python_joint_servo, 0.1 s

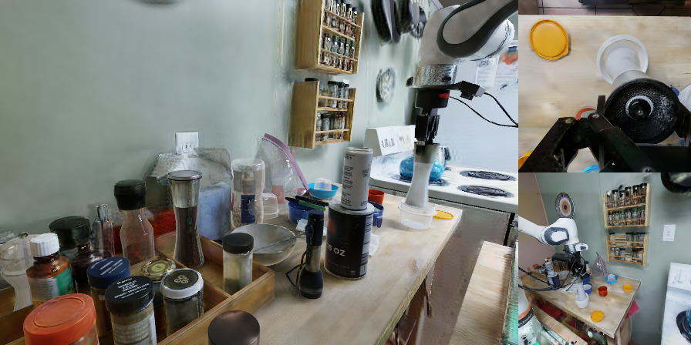R joints -7 -39 -17 -162 -12 125 -14, 303 -129 218, 1 -1 -100, -1 100 -1, 61. Camera 110 721 313, 68 -70 -22, -72 -70 2
arm.servo_j([-0.119, -0.675, -0.289, -2.819, -0.215, 2.182, -0.246])
arm.gripper.move(0.061)

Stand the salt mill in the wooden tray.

arm.servo_j([-0.117, -0.716, -0.280, -2.782, -0.199, 2.096, -0.245])
arm.gripper.move(0.040)
